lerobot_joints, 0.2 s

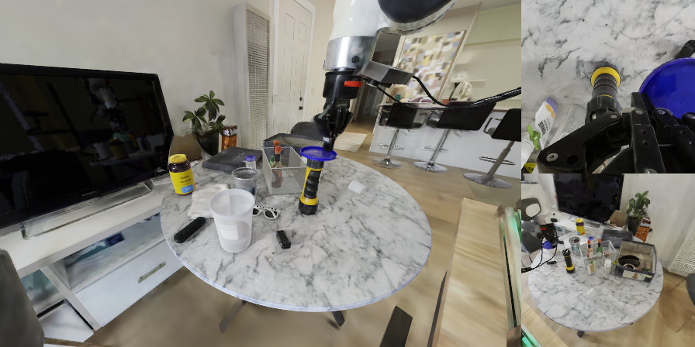R joints -6 -9 24 -145 5 141 16, 435 144 259, 2 0 -100, 4 100 0, 3. Camera 227 547 391, 69 -57 -45, -64 -77 0
{"j1.pos": -5.7, "j2.pos": -9.0, "j3.pos": 24.3, "j4.pos": -145.0, "j5.pos": 4.8, "j6.pos": 140.8, "j7.pos": 16.2, "grip.pos": 3}

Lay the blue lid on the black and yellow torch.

{"j1.pos": -8.6, "j2.pos": -4.5, "j3.pos": 21.3, "j4.pos": -139.6, "j5.pos": 2.5, "j6.pos": 138.2, "j7.pos": 10.3, "grip.pos": 0}
